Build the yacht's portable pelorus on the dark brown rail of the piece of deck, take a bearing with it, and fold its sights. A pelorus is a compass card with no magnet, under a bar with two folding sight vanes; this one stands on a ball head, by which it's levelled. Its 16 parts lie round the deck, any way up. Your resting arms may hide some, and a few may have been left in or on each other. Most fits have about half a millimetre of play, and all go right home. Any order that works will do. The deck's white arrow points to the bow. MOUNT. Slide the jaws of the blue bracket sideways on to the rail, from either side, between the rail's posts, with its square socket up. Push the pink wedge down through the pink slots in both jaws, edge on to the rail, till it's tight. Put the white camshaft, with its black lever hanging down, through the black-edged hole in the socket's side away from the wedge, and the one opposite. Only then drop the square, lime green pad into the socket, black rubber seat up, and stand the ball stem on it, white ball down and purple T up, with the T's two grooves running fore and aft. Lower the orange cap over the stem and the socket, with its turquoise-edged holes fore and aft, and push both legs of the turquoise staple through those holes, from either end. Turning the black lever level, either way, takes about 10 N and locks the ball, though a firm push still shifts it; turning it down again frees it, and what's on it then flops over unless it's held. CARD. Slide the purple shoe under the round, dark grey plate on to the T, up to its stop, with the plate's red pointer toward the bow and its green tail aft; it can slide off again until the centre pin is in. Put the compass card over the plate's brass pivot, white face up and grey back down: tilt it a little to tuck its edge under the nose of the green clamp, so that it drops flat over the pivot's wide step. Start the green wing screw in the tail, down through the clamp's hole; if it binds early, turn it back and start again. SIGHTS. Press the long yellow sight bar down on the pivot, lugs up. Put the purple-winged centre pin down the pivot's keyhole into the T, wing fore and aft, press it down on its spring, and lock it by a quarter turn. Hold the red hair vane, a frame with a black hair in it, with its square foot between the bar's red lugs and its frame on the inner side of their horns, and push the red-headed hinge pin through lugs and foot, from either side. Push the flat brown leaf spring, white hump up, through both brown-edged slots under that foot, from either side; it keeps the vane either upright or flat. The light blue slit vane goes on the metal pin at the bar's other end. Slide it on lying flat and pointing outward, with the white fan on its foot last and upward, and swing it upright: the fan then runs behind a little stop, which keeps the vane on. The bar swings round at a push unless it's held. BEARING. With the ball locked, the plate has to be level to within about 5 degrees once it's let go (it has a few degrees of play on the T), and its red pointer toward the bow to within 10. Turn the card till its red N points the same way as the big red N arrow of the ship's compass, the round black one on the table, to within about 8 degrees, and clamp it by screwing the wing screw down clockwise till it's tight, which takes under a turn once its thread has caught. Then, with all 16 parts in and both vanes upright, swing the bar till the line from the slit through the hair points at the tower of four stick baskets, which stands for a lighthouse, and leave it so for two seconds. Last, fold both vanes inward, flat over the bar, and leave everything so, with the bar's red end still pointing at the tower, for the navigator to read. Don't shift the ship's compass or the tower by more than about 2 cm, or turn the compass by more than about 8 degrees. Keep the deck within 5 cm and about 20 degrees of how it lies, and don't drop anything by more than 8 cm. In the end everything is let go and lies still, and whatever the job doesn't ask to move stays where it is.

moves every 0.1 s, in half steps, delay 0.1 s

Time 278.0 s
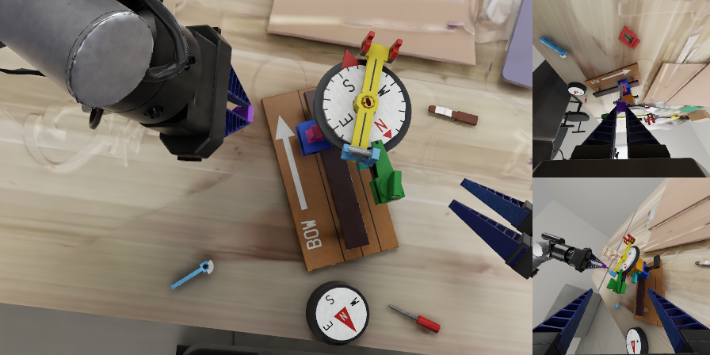C578 R572664274423520561549580535102e655621178 L517663294550586504505493600017e437575251

L615446519492478458490e506538515
L619450517492478458490e509548518
L619450517493476455490
L583484508494484468490
L548514502497492482490
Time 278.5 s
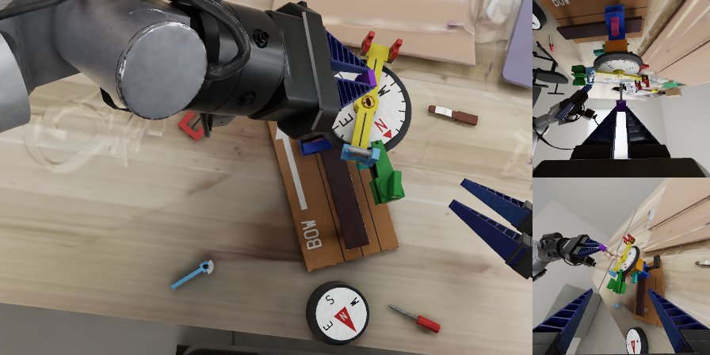C578 R572664274423520561549580535102e655621178 L546651299577562513482502598017e439584255

L518528502497496493490
L504524499
L498514501
hold
hold
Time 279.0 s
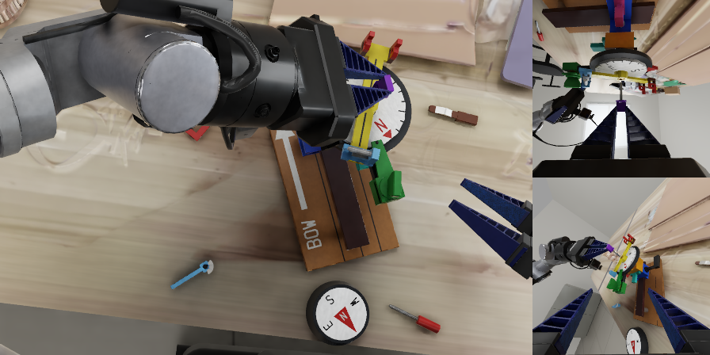C578 R572664274423520561549580535102e655621178 L550656299580558514480504598017e440591256

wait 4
L499502498503496492490
L497504499506492483490
L496506495502494488490
L497502499
L500498504
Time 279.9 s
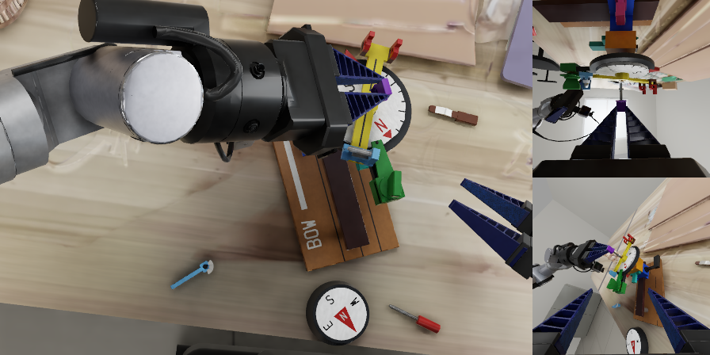C578 R572664274423520561549580535102e655621178 L550656299584552518477504597017e439596252

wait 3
L500502500
L499506498
L500506500
hold
hold
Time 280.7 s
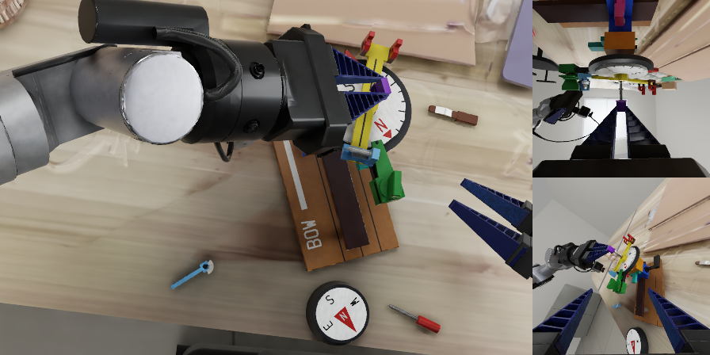C578 R572664274423520561549580535102e655621178 L550657299584552518477504597017e439596252

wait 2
L500502500500498500490
L500504500
L499504498
L499504498
L500508500
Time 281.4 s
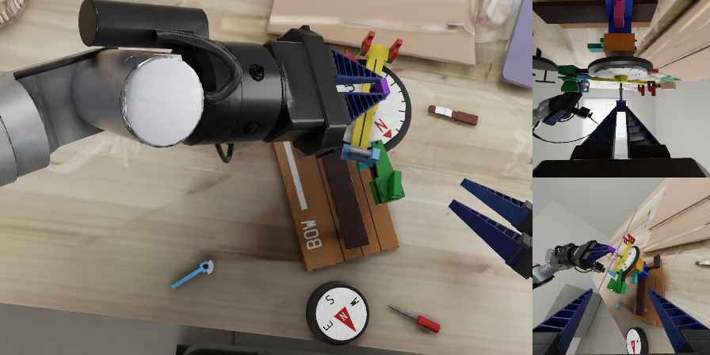C578 R572664274423520561549580535102e655621178 L550657299583552519476503597017e439596252

L500510500
L498508501
L500508500
L500508500
L500508500
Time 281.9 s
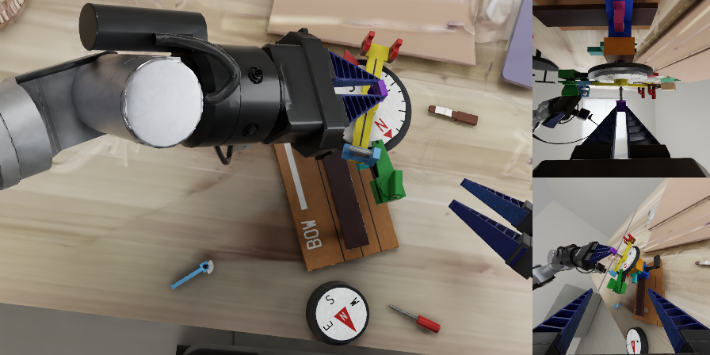C578 R572664274423520561549580535102e655621178 L550659299583552519476503597017e439598252

L500508500
L499508498
L499510498
L500508500
L498508501
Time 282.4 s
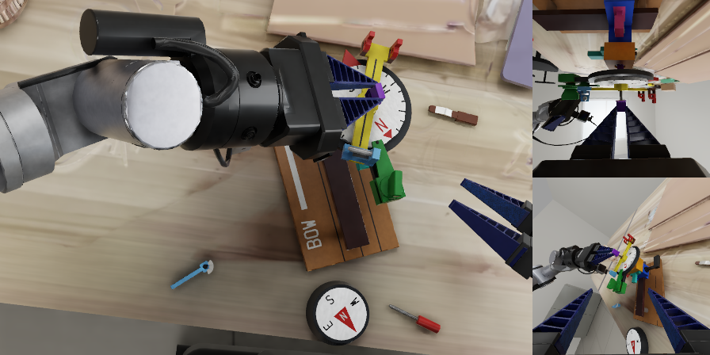C578 R572664274423520561549580535102e655621178 L550661299583552519476503597017e439600252

L498510501
L500510500
L500508500
L500508500
L500506500
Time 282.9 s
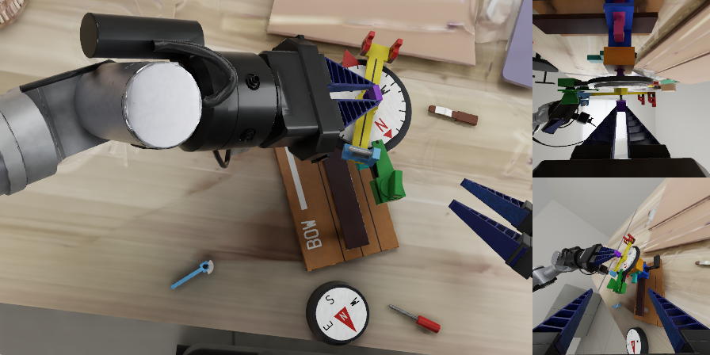C578 R572664274423520561549580535102e655621178 L550663299583552519476503597017e440601251

L500506500
L500508500
L498510501
L498506501
L500504500
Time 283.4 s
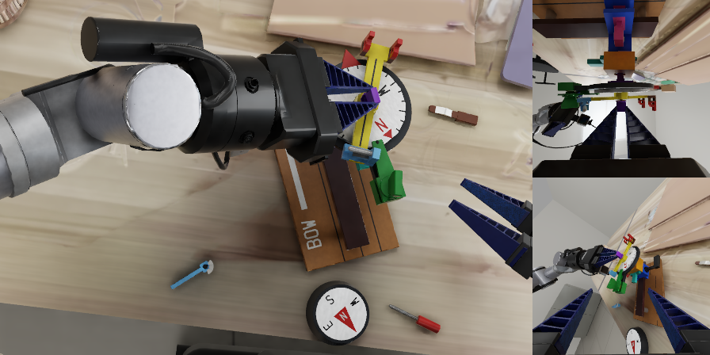C578 R572664274423520561549580535102e655621178 L550665299583552519476503597017e440603251

L500504500
hold
L500500500
hold
hold
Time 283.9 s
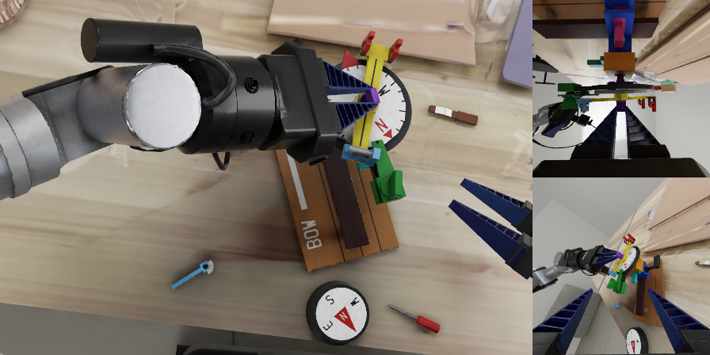C578 R572664274423520561549580535102e655621178 L550665299583552519476503597017e440603251

hold
L500500500500500500514
L500500500500500500508
L500500500500500500505
hold
hold
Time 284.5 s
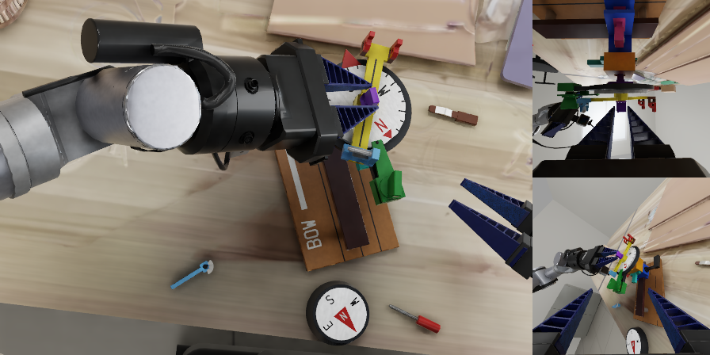C578 R572664274423520561549580535102e655621178 L550665299583552519476503597024e440602251

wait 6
L486486497
L472472494
L476460492508526516500
L489454494519550531500
L501456508526560539500
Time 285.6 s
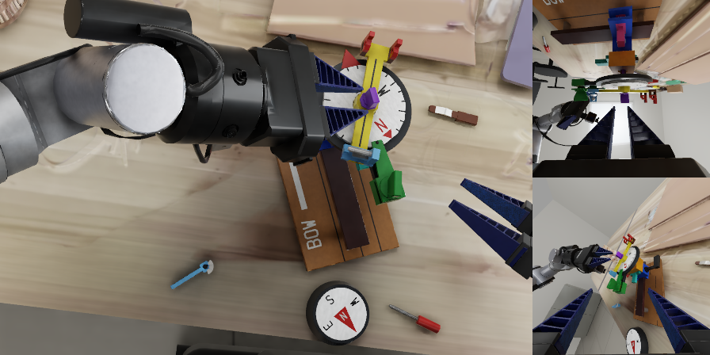C578 R572664274423520561549580535102e655621178 L546660297581558510488499599024e439597252

L507472506525562542500
L512484508524564540494
L513492510524562540494
L513496510524562540500
L510496509524564540500
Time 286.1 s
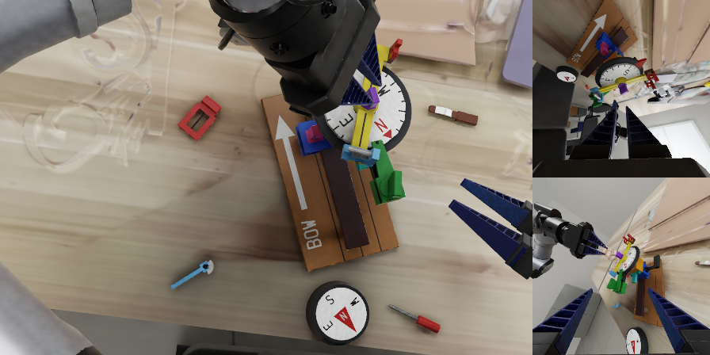C578 R572664274423520561549580535102e655621178 L547656297553584486547484587019e455589271

L510498509525562542500
L510498509525562542500
L511498506523564541500
L509498507523562541500
L507512506519544531500
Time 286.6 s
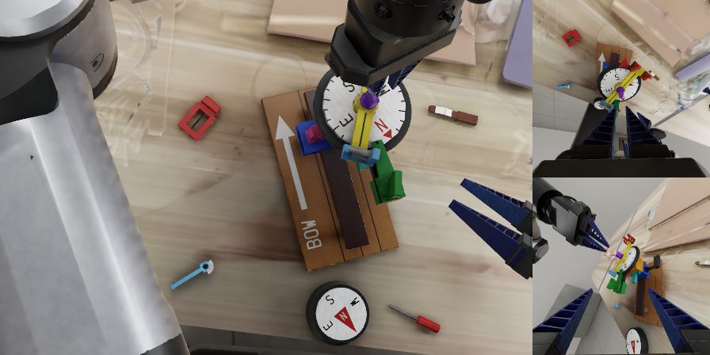C578 R572664274423520561549580535102e655621178 L549656299510599488591496542019e480583285

L503526503513528521500
L496530501504514511500
L497522499
L498512501
L499506498
